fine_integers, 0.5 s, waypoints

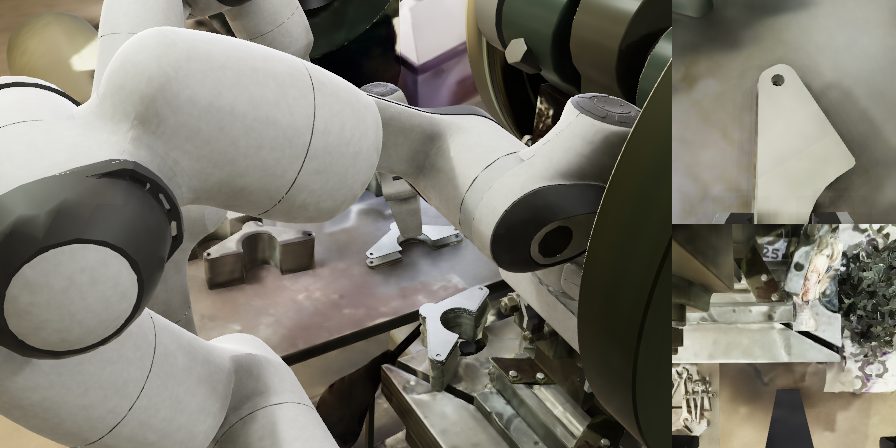R 334 -226 310, 1 1 -100, -2 -100 -1, 78. L 528 364 40, 23 -14 -96, -49 -87 1, 25. Camera -148 -672 906, 36 73 -58, 90 -45 -1
33401,-22637,30998,-31331,237,-176,7785,52781,36370,3969,29374,-7613,4046,2524

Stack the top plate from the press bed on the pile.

33400,-22636,30996,-31330,237,-174,7785,53489,36648,2854,29170,-8140,4565,1953
